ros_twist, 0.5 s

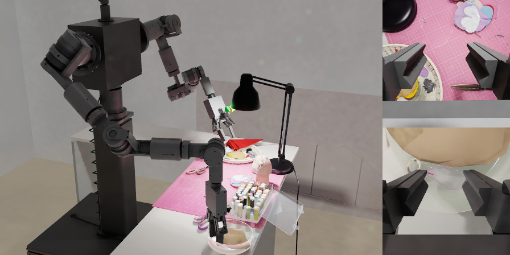R 568 -411 31, 2 1 -100, 65 -76 1, 42. L 432 230 153, 48 -24 -84, -45 -90 0, 49. Camera 931 -1680 922, -32 88 -34, 94 34 0

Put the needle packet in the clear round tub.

right_twist: {linear: {x: -0.004, y: 0.000, z: -0.004}, angular: {x: 0.00, y: 0.01, z: 0.00}}
right_gripper: {position: 0.052}
left_twist: {linear: {x: 0.043, y: -0.135, z: -0.003}, angular: {x: -0.05, y: -0.09, z: -0.06}}
left_gripper: {position: 0.050}
